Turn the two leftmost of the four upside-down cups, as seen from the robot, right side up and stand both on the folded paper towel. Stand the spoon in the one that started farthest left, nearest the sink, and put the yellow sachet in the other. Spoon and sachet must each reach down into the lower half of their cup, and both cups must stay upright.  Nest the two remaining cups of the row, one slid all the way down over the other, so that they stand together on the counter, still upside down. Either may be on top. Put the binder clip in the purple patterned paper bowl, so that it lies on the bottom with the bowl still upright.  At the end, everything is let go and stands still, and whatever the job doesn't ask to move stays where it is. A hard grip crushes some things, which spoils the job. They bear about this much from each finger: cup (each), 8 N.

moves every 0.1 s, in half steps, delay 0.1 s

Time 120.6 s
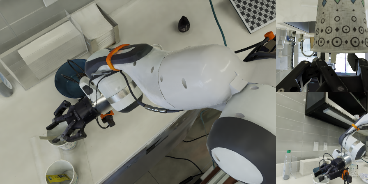C563 R429688305419533452551500414046e547581281

R544420526
R556386527
R557368518
R558364510
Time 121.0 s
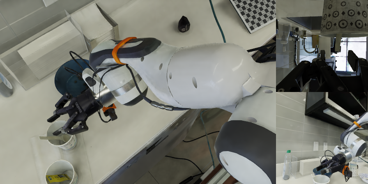C563 R432674311418532453550501413046e551579276

R550402495
R543442486497496494500
R534478481497496494500
R530496482495496495500
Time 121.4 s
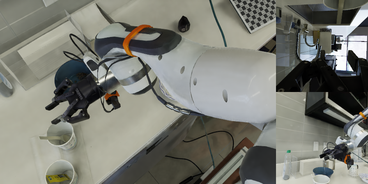C563 R435665311418533454549502413046e556576270

R526502484495496497500
R524500487495496497500
R521496491
R514492496
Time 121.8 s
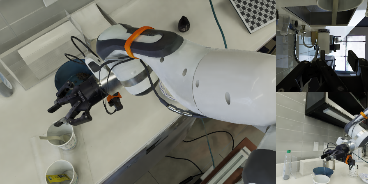C563 R437665310419533452551500414046e556576269

R508492497
R502494498
hold
hold
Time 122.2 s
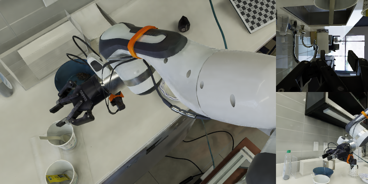C563 R438664310419533452551500414046e557575268

hold
R498504500
R498502500
hold
